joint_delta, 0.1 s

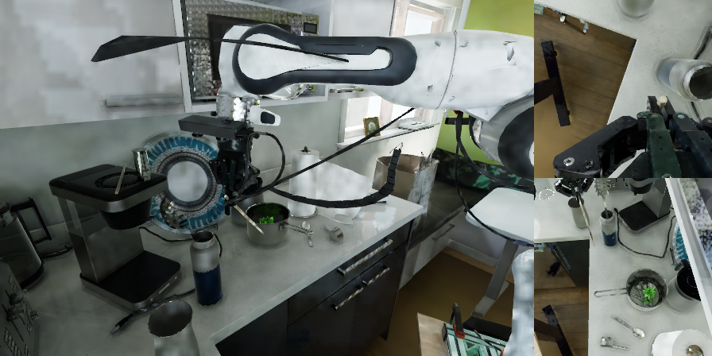R joints 4 12 -1 -77 10 92 102, 629 92 333, 4 18 -98, 99 -16 1, 6. Camera 331 525 586, 41 -84 -36, -90 -43 -1

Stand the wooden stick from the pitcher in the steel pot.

R487531487529471490464494
